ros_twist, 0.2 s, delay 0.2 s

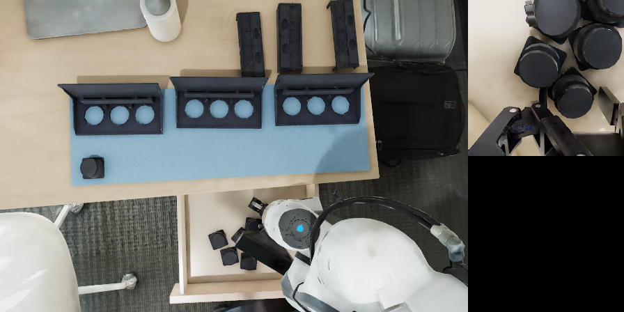R 419 86 -214, 0 1 -100, 70 71 1, 57. Camera 525 199 793, 6 -6 -100, -24 -97 4

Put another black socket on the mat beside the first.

twist: {linear: {x: 0.004, y: 0.003, z: -0.004}, angular: {x: 0.02, y: -0.01, z: 0.00}}
gripper: {position: 0.053}
